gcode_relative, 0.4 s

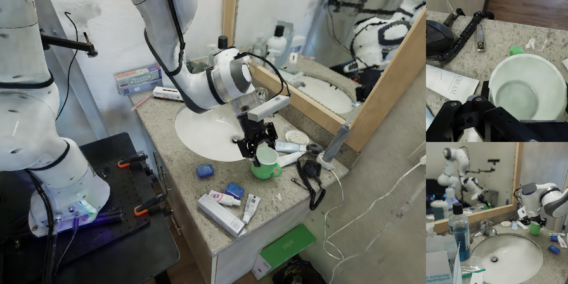R 536 -212 68, 10 -63 -77, -99 -16 0, 76. Camera 157 -500 589, 37 60 -71, 86 -51 2

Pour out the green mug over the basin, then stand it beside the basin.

G91 G1 X0.2 Y0.5 Z-0.4 A-0.2 B0.1 C-0.1 S87.6
